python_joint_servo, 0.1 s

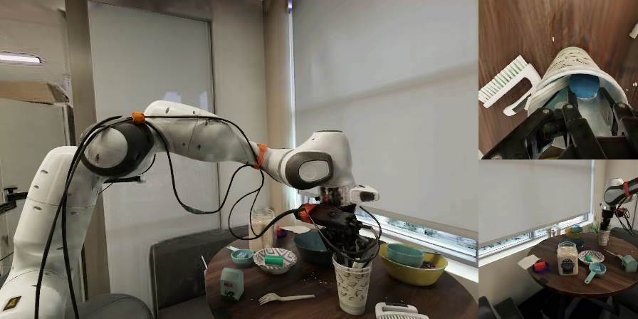R joints 1 18 -18 -93 6 118 -24, 663 -170 105, 14 -3 -99, -10 99 -5, 28. Camera 167 -568 416, 45 89 -5, 89 -45 -4
arm.servo_j([0.022, 0.311, -0.313, -1.627, 0.101, 2.066, -0.412])
arm.gripper.move(0.028)

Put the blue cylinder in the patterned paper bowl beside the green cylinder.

arm.servo_j([0.011, 0.317, -0.311, -1.562, 0.109, 2.001, -0.421])
arm.gripper.move(0.000)
